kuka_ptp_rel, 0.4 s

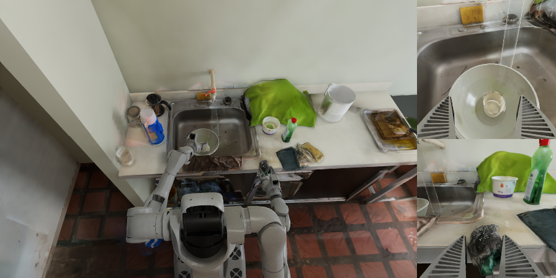R joints -91 -5 22 -113 12 -6 18, 435 -393 17, 93 -1 -37, -1 -100 0, 64. L joints 33 8 24 -99 -30 63 22, 658 28 37, 70 -20 -69, -28 -96 -1, 118. Camera -199 -24 1342, 56 -1 -83, -5 -100 -2

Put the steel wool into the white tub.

R: PTP_REL {A1 -0.78, A2 0.47, A3 -0.08, A4 0.46, A5 -0.20, A6 2.06, A7 -0.04}
R: GRIP(66.4)
L: PTP_REL {A1 5.23, A2 5.97, A3 -4.91, A4 -11.91, A5 -2.33, A6 1.94, A7 -1.88}
L: GRIP(119.8)
